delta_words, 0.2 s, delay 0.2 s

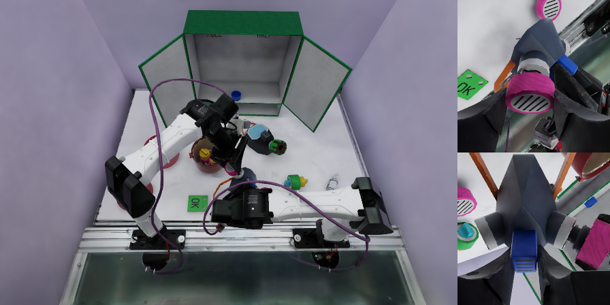R 62 679 257, -8 76 64, -64 -53 56, 24. L 11 641 308, 47 88 -10, 76 -46 -46, 52. Camera 850, 0 87 49, 100 0 0

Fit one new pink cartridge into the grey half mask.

R left 2 up 6 away 3 tipaway 2 tipleft 1 close 24 L right 6 near 2 tipaway 2 cw 4 tipright 1 close 41
